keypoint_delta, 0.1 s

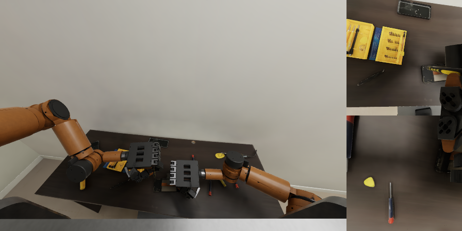R 12 764 259, -11 99 9, 79 14 -60, 22, tips -96 -80 143, -84 -99 143, -61 -116 141, -37 -90 44, -19 -109 35. L -100 658 286, 15 99 -8, 78 -7 62, 0, tips -91 88 133, -90 101 130, -44 75 94, -37 91 42, -19 109 35. Base. Camera 785, 0 66 75, 100 0 0

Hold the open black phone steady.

R500503500503501497496500503t500500500i500501500m500501500r500500500l500500500 L501505499499499500500499500t501500500i500500501r500500500l500500500 B500500500
